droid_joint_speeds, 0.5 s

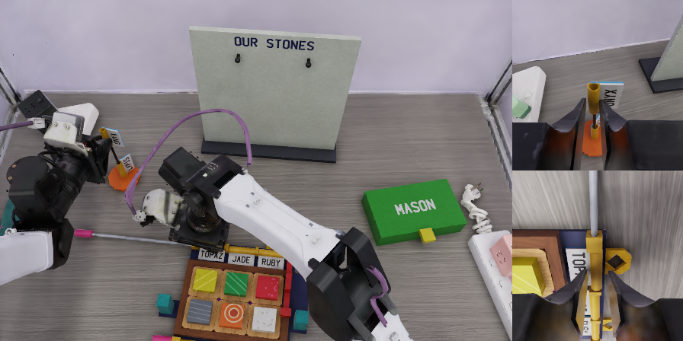R joints 46 151 140 -66 -8 -36, 359 80 25, 4 26 -97, 99 -12 1, 21. L joints 3 107 48 55 18 1, 508 282 157, 97 -25 -6, -25 -97 1, 12. Camera -11 2 861, 54 -1 -84, -1 -100 1

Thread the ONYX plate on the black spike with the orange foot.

[-0.02, -0.14, -0.05, -0.09, 0.01, -0.03, 0.80, 0.00, 0.20, -0.05, 0.25, 0.00, 0.00, 1.00]
